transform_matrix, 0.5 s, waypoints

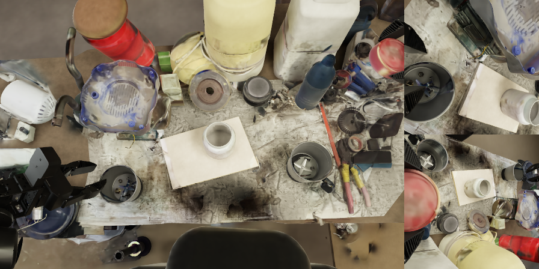R 446 -317 339, -4 68 -73, 100 7 1, 75. L 271 328 131, 34 -48 -81, -78 -62 5, 46. Camera 145 6 868, 29 6 -95, -1 -100 -7
right matrix: -0.060 0.998 -0.036 0.446 0.727 0.068 0.684 -0.317 0.685 0.015 -0.729 0.339; gripper: 0.075
left matrix: 0.525 -0.781 0.338 0.271 -0.614 -0.623 -0.484 0.328 0.589 0.046 -0.807 0.131; gripper: 0.046

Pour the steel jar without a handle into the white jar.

right matrix: -0.060 0.998 -0.035 0.446 0.726 0.067 0.684 -0.317 0.685 0.016 -0.729 0.339; gripper: 0.033
left matrix: 0.527 -0.785 0.324 0.288 -0.617 -0.616 -0.489 0.310 0.584 0.058 -0.810 0.074; gripper: 0.045
